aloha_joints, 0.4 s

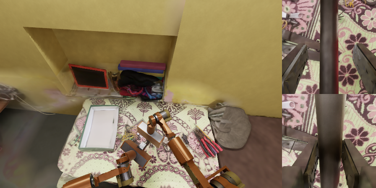R joints 147 -111 -87 -54 -13 86 64, 550 -50 142, 0 0 -100, -62 -79 0, 17. L joints 53 104 -39 -75 13 63 -35, 493 -7 156, 39 -30 -87, -62 -79 -1, 37. Base. Camera 255 1 995, 62 0 -78, 1 -100 0
[0.923, 1.823, -0.680, -1.302, 0.221, 1.105, -0.616, 0.44, 2.570, -1.932, -1.523, -0.947, -0.222, 1.505, 1.121, 0.21, 0.000, 0.000, 0.000]

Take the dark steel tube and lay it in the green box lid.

[0.885, 1.809, -0.642, -1.246, 0.192, 1.073, -0.665, 0.00, 2.571, -1.933, -1.523, -0.947, -0.221, 1.506, 1.121, 0.00, 0.000, 0.000, -0.001]
